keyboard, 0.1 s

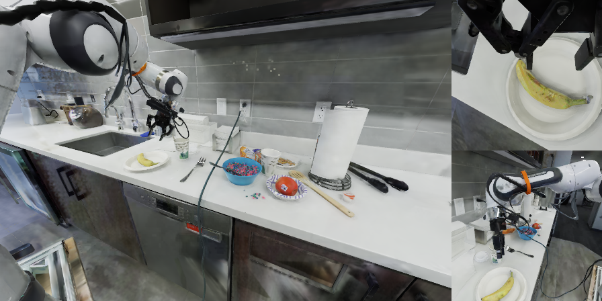R -368 256 764, -45 88 -17, 89 44 -8, 57. Camera 402, 0 40 92, 100 -1 0

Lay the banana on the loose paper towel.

> a6 f3 s2 i2 q3 l1 x1
